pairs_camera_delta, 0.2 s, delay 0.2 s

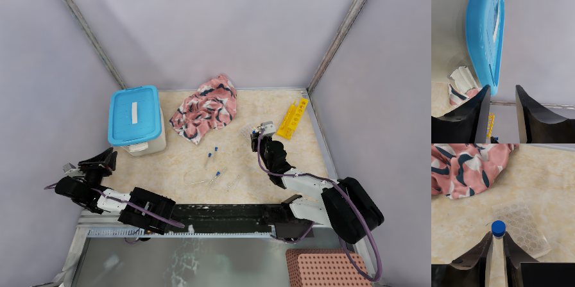R 175 -38 832, -24 -75 61, 97 -23 10, 11. L -425 37 733, -4 -84 55, -3 -54 -84, 28. Camera 859, -3 -48 -87

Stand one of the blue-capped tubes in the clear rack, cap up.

R: position x=+4 y=-25 z=+17 rotation rx=-0.3 ry=+0.1 rz=+0.1 grip=-11 | L: position x=+0 y=+0 z=+0 grip=+1
